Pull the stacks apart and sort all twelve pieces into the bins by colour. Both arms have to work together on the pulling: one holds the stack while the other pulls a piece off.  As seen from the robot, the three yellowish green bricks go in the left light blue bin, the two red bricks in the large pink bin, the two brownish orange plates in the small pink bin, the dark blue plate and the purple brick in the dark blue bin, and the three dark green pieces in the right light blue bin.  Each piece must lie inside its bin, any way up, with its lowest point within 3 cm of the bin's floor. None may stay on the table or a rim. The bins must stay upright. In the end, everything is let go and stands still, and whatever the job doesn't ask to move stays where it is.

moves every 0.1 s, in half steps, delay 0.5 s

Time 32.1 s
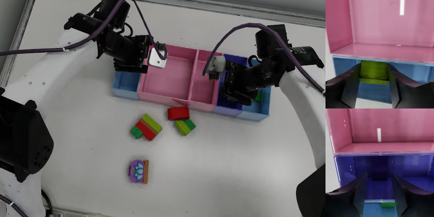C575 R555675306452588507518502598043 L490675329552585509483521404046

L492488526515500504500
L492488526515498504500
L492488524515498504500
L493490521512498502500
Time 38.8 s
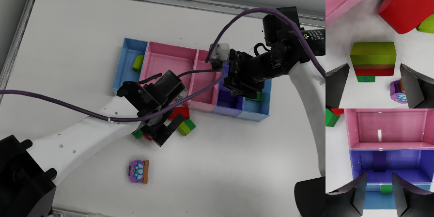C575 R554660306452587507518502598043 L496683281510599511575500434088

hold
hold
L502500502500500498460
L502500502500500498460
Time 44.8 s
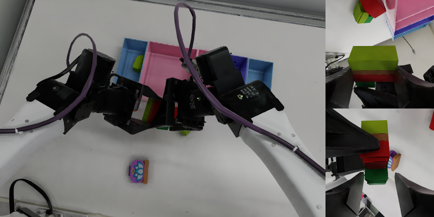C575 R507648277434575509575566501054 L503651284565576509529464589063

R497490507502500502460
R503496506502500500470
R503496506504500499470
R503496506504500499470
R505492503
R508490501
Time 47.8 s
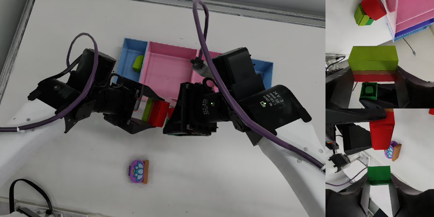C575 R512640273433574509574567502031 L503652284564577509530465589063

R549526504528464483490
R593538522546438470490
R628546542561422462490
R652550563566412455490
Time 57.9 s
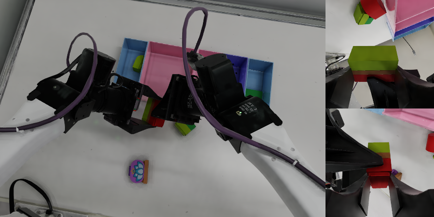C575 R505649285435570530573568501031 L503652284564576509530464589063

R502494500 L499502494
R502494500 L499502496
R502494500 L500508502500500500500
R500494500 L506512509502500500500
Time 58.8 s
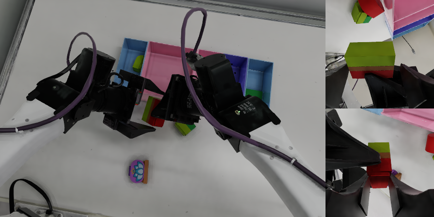C575 R505650285435570529574568501031 L503651285565575510529463588088

R500494498 L497548496491500506500
R500494498 L495540495493500505500
R500494498 L495538493493500505500
R500494498 L494538491491500506500
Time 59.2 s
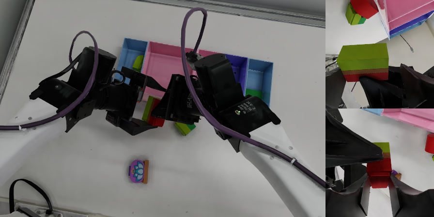C575 R505650285435570530574568501031 L504653287566574512529460587088

R500496498 L494538491491500506500
R500496498 L495534493491500506460
R500496498 L495524495495500505460
R500496498 L498510498496500503460
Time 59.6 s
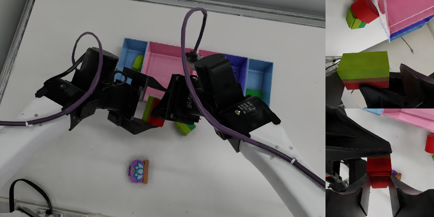C575 R505650285435570530574568501031 L505654288566574512529460587088

R499496496 L498504502500498502460
R499496496 L498504502500498502460
R499496496 L498504502500498502460
R503492495 L498504502
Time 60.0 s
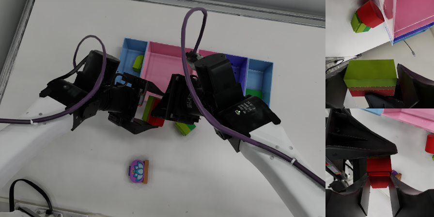C575 R505650285435570530574567501031 L504658286565575509529464589063

R505490493 L498504502
R512482486 L498504502
R519474481 L498504502
R528466475 L496504503
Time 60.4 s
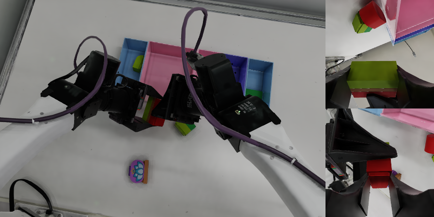C575 R505650285435570530574567501031 L504658286565575509529464589063

R533460468 L495508505
R531462467 L491512506501496508490
R529462467 L485516508502494510490
R521490478 L494502501
R520530487491500493490 L503490493
R517550493488500490490 L507486491497504494490
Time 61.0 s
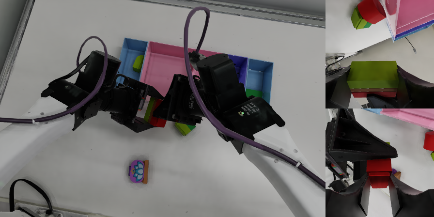C575 R507648284436571530575567500031 L506656285569572506530463588063

R518552497488502490490 L509486491497506492490
R516550499491502491490 L509484493497504492490
R516550499491502491490 L509484494499504492490
R514546500491502491490 L508486497499504494490
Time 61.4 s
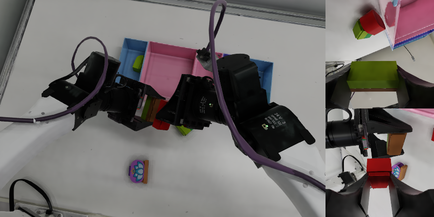C575 R508636280432566532570571505031 L503660288562578511529464589063

R511538502493500493490 L506488499
R507528503495500495490 L504490501
R504520501 L505490503
R502510500 L503490506
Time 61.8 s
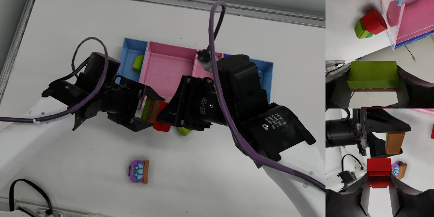C575 R509638279433567531571570503031 L503660287563577509529465589063

L503492506
L503494506
L501498504
hold
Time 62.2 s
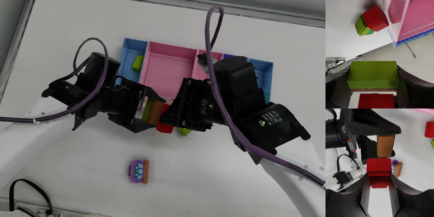C575 R510642279434570529573568502031 L504660286564576508529466589063

hold
hold
L480500487500506502490
L461498472498510502490
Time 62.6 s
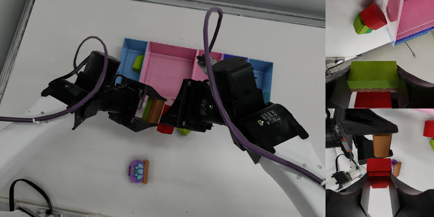C575 R510642279434570529573568501031 L504658287565576508529465589063

R508508523522488486490 L424486467496510503490
R517516546542476473490 L397472464498508500490
R525524595569458453490 L401468473500502498490
R528518637592444439490 L420476480502496498490
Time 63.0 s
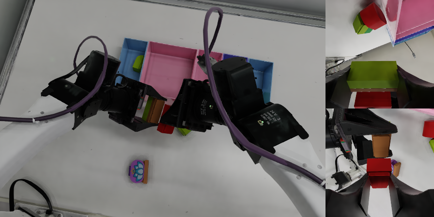C575 R510643279435570529573568501031 L504659287565576508530465589063

R527506672602434429490 L460496478
R531504681605432423490 L483508472494504501490
R525498686603434419490 L496512472494506501490
R523494685600438417490 L496512474494504501490
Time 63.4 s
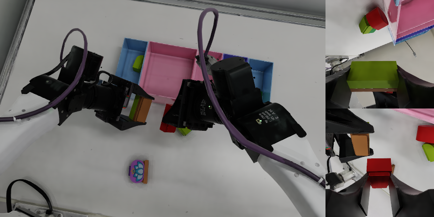C575 R512647283439573532579560514031 L491654287564576510529464589063

R507496669587452434490 L499510478
R492498653575462450490 L497510480
R486516614556476471490 L497508482
R483530584543486487490 L498504486
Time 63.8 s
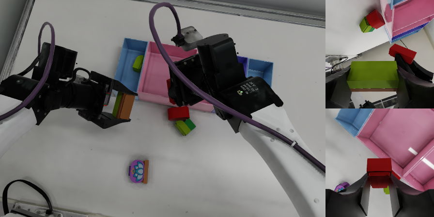C575 R516652306452574546580517557031 L486652287564576512528463589063

R486544551528494496490 L501498492
R489560530518496499490 L501496496
R493568517510498500490 L502498500
R496568511504498499490
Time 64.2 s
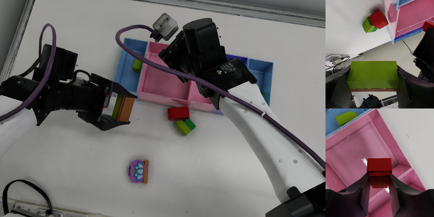C575 R517660327461570559564475572031 L486653286564576510529465589063

R494546511
R492524513506500501490
R490502514507500503514
R491502509505500503514
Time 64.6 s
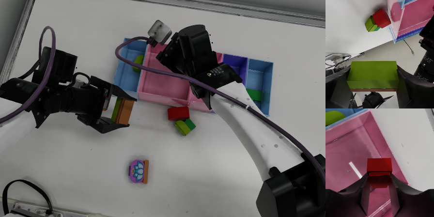C575 R517671330462568562561468573031 L486653285565576510529464589063

R493502507504500501513
R491498507
R491496507507500503500
R491494509507500503500
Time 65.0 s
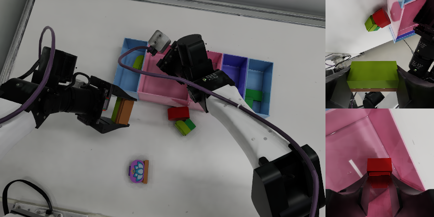C575 R517677330462569561560468573031 L486653285565576510529464589063

R493496509
R495498507
R498500502
hold
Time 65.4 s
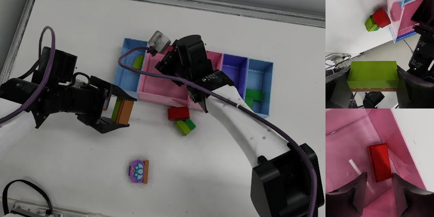C575 R517678330462569561560468573044 L486653285565576509529464589063

hold
hold
hold
hold
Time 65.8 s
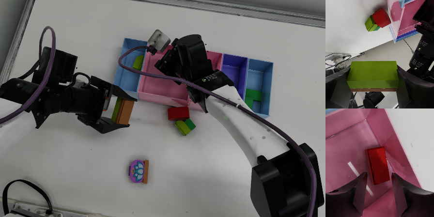C575 R517678332461567563561467572044 L486653285565576509529464589063

R501496492496500499500
R501492484491500497500
R500470472487502496500
R500446464483504497500
R487404457481510511500
R478366451477518524500
R460336423465534550500
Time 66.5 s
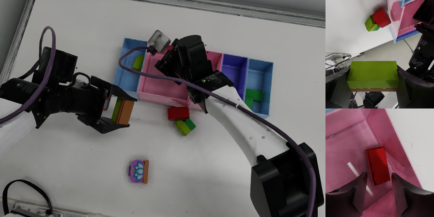C575 R517678332462568563561467572044 L486653285565576509529464589063

R437316399457548572500
R423322360440558584509
R417342335427562590509
R422374316412562587513
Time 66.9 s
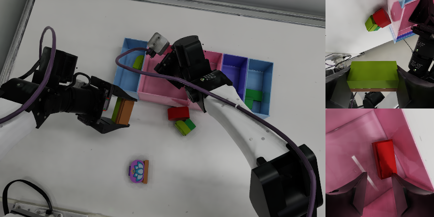C575 R517678326464575556563475574044 L486653285565576509529465589063

R430398311403562580507
R434406324408556571508
R438404338415552564500
R440424380441534548500
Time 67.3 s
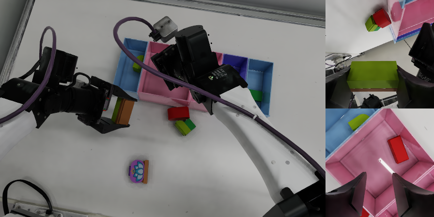C575 R509655313454571553582511557052 L486653285565576509529465589063

R444444418463518532500
R448482464479506520500
R450510494488502512500
R459520507491500507500
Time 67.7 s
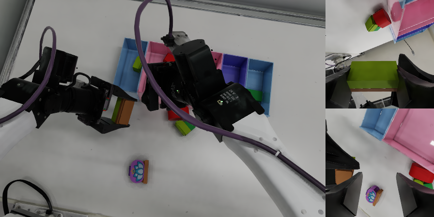C575 R500645290443572539582554519062 L486653285565576509529465589063

R463526510492498503500
R472504504497496505500
R478476501501496508500
R482462501504498510500
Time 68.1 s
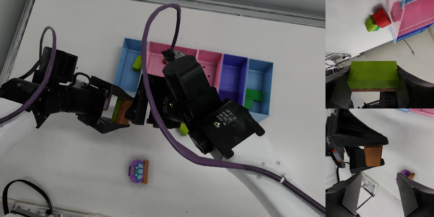C575 R492641281438571534576565505062 L486653285565576509529465589063

R482460501506498509500
R484462501504498510500
R484462501503496508500
R486466500503496508500
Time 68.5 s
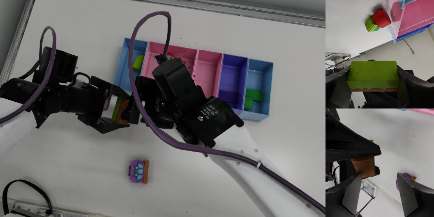C575 R490649282440574530578563501062 L486653285565576509529464589063

R491476495501496506500
R498496490
R501502492
R503504493
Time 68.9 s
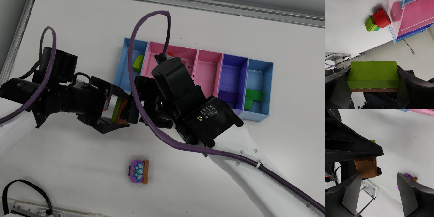C575 R489647283438572531576564502062 L486653285565576509529464589063

R503504495
R505504495
R503504495
R504504497
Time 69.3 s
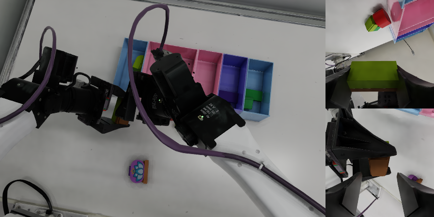C575 R487644283436570531574567504062 L486653285565576509529464589063

R504502497
hold
hold
R496502503
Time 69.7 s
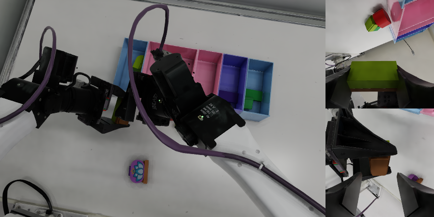C575 R487644283436570531574567504062 L486653285565576509529464589063

R493502507500502502500
R484508513
R478514518501502506500
R477518520501502504492
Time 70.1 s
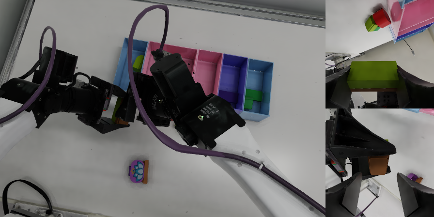C575 R488644283436570530575567503062 L486653285565576509529464589063

R477522522501502504492
R481522519500500502494
R483514519
R485504519
R485500519505500503500
R485500519505500503500
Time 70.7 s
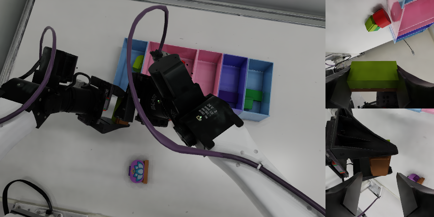C575 R486645283436570530574567502054 L486653285565576509529464589063

R486502516
R488504514503500504460
R493502509502500502460
R495498507502500502460
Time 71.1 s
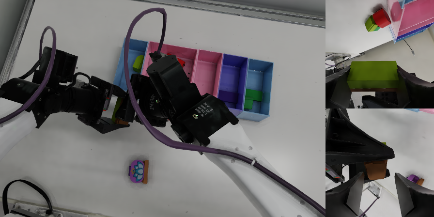C575 R486647283436571529574567501054 L486653285565576509529465589063

R499498506502500500471
R499500506502500500471
R499498504502500502471
R501498504
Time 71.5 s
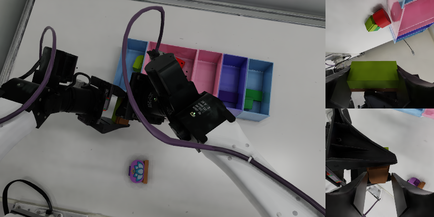C575 R484647284435570530573568502031 L486653285564576509529465589063

R501498504
R501498504
R501498504
R501498504
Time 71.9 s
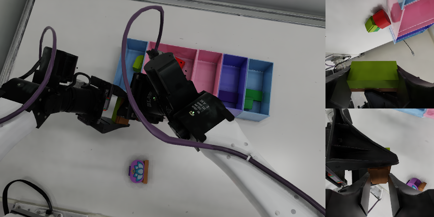C575 R484647285435570529574568501031 L486653285564576510529465589063

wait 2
L500498498500500498526
L500498498500500498526
L500498498500500498525
R505508491
R510514484493500493490
R510516484491500493490
R510512486493500493490
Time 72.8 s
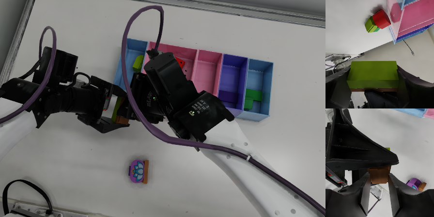C575 R483646286434568531572569503031 L486653285565576509529464589086

R510510488493500493490 L494504503
R509508491495500495490 L492506503502502502500
R505504493 L487512508
L483518511
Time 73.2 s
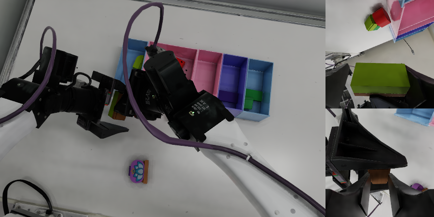C575 R483646287433567532571570505031 L486653285565575509529464589088

L482522513
R500496502 L482524513498500502500
R500496502 L489518508
R500496502 L493512505
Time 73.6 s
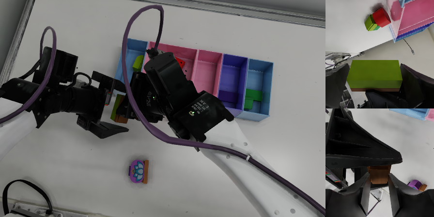C575 R484647285435569530573568502031 L486653285565575509529464589088

R500496502 L496508503
R500496502 L496508503
R500496502 L496508503
R500496502 L496508503
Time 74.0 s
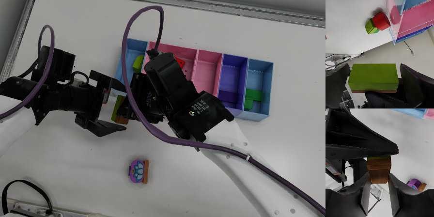C575 R484647285435570530573568502031 L484655286565576509528465589088

R500496502 L496508503502502500460
R500496502 L496506503502502500460
R498496502 L498502502502500500460
R498496502 L498502500500500500460
R498496502 L498502498500500500460
R498496502 L498502498498500500460
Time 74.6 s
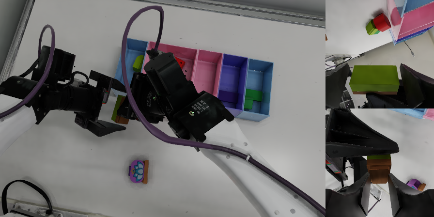C575 R484648285435570530574568502031 L484656286564576509529465589078

R502494500
R506490497
R513482492
R520474485
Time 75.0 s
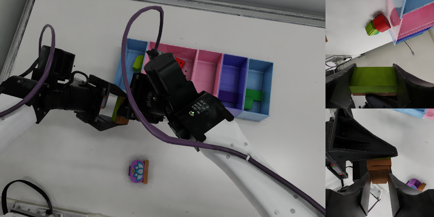C575 R484648285435570530574568502031 L484656287565575509529464589063

R527464478
R534458470 L496504501
R534460470 L493506505499496506490
R534460472 L489512508502494510490
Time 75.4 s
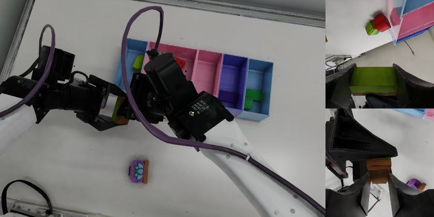C575 R484648285435570530573568502031 L484656286565575509529464589063

R527466480 L489510510502494510490
R519484489
R513504492494500499490 L508494497
R509510493492500499490 L510492496
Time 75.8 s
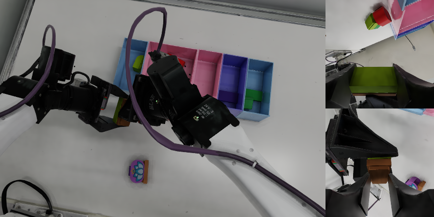C575 R486645282435569531573568503031 L485655285568573506530464588063

R509508494492500499490 L508490497
R507504495494500499490 L508492497
R507504495494500501490 L508492497
R503502495 L508492497
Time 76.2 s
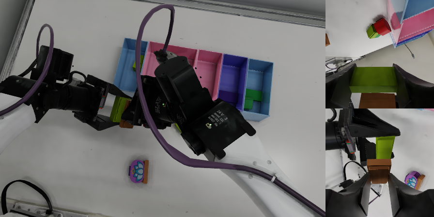C575 R488640281434568532573568505031 L482657287563577510529465589063

R499500496 L508492497
R497498496 L506492497
R497498496 L506494497
L504494497
